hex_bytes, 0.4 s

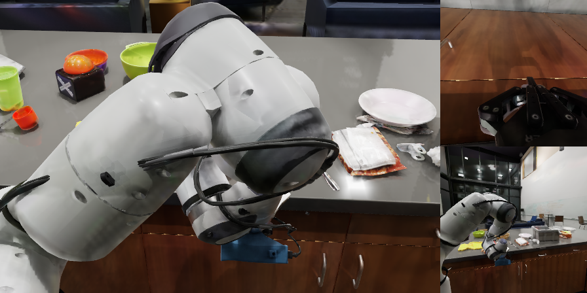R 52 802 751, -7 89 44, -100 -8 1, 0. Camera 688, 0 58 81, 100 0 0

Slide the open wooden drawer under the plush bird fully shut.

7FE7FC8037F780B802FEF
